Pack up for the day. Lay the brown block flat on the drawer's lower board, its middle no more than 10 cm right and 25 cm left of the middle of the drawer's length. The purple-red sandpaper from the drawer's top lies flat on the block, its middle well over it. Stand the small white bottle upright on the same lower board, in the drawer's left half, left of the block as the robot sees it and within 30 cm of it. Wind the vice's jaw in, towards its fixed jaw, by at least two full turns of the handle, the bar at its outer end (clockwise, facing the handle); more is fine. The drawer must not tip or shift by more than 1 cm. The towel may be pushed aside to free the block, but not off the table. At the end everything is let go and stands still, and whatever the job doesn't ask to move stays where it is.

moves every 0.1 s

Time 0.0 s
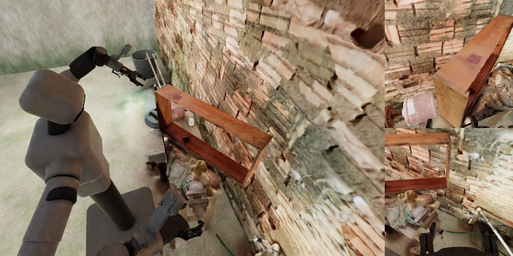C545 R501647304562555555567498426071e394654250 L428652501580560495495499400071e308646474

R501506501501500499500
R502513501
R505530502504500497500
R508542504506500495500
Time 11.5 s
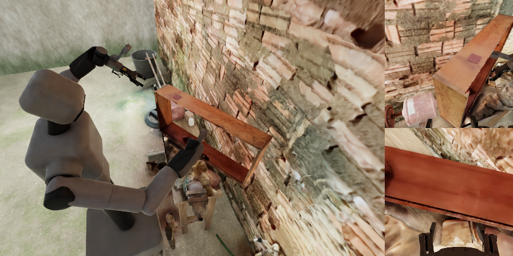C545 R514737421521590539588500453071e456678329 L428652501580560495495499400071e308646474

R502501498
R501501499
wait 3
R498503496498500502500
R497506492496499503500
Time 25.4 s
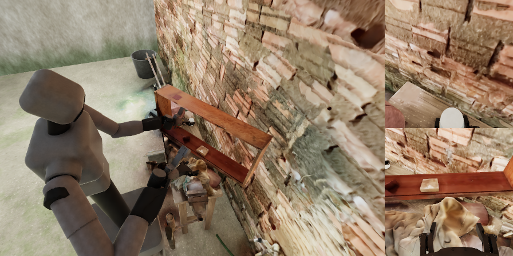C545 R501711388556559558572500430070e442665272 L502746512559556558570500429042e387700446

L497487497
L493475493
L489468490
L483469480500502499490
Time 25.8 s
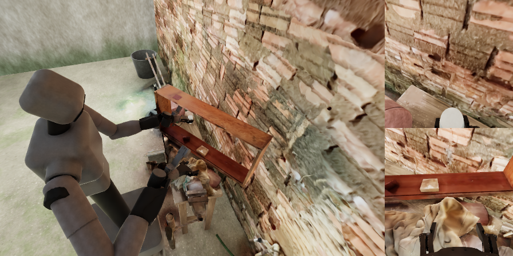C545 R501711388556559558572500430070e442665272 L499735508559556558570500428042e383702445

L477475471500504499490
L469489461500506500490
L466496456500507500490
L465502456500507500490
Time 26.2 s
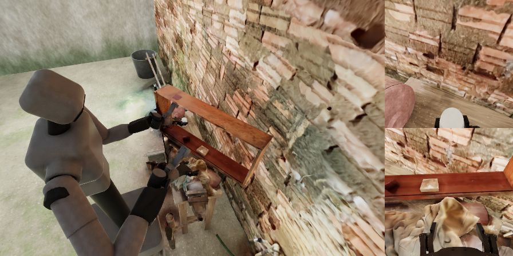C545 R501711388556559558572500430070e442665272 L487730493564556553564500423042e369707440

L467502457500507500490
L475506469500505501490
L483509479500503501490
L491512490
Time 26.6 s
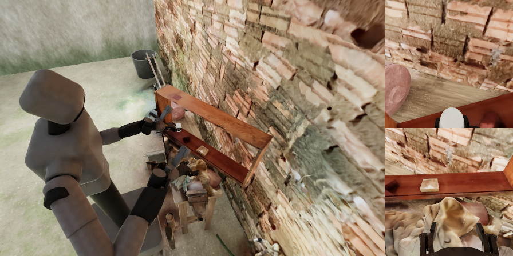C545 R501711388556559558572500430070e442665272 L478732482567556549559500419042e357708436

L495514495
L498513498
L499512499
L499507500e497499505
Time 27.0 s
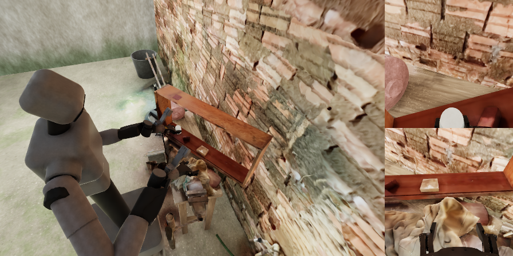C545 R501711388556559558572500430070e442665272 L478736481567556548559499419042e355708436

L499504500e497499505
hold
hold
hold
L499500500500501500523
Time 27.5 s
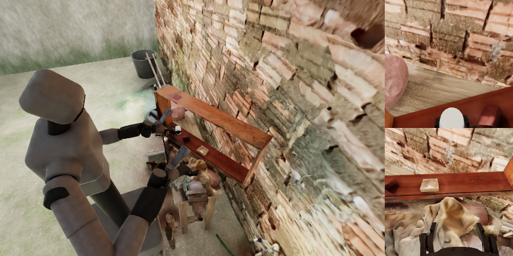C545 R501711388556559558572500430070e442665272 L478736481567556548558500419042e355708437

L499500500500501500523
L499501500500500500520
L500501500500500500505
hold
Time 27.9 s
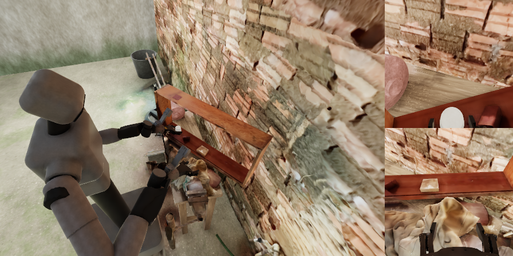C545 R501711388556559558572500430070e442665272 L478736481568556548558500419063e354708437

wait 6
L495496497
L491493493
L483484486500501500500
L477477480499503500500
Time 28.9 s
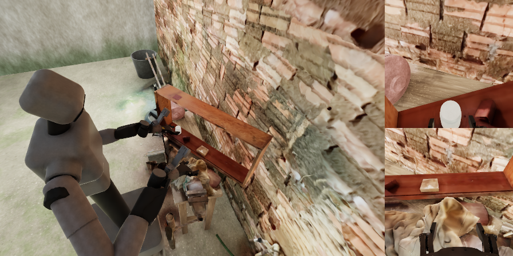C545 R501711388556559558572500430070e442665272 L473732477568556547557500418063e350708437

L481470474499512501500
L487467473500519503500
L493464475501524503500
L497464476500526502500
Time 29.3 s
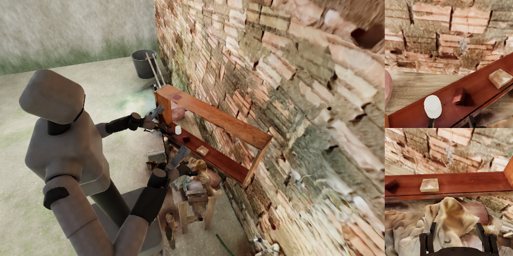C545 R501711388556559558572500430070e442665272 L468720464576560524530499405063e342703446

L497460479501526502500
L498456480501526501500
L500448483501526499500e502461564
L499444486502526499500e505450567
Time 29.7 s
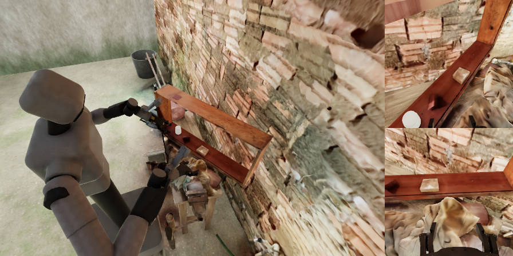C545 R501711388556559558572500430070e442665272 L467703453578562490490496401063e341691467

L498437492503523497500
L498433495502521496500
L499431500501518495500e503440541
L500431505500515494500e500437535
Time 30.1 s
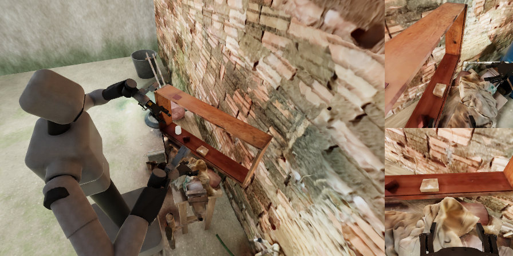C545 R501711388556559558572500430070e442665272 L466677448574557465460496409063e343670486

L499434507501513494500
L499435506500513494500
L501447514499509494494e501462512
L504459526500504495494e499470507
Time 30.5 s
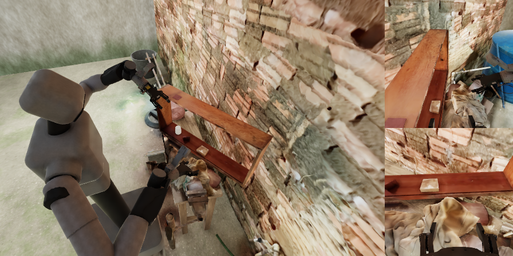C545 R501711388556559558572500430070e442665272 L465655450572551452445498416062e344654492

L506481539499499498500
L509492547498495498500
L509503548498493499500
L508507546499493500500
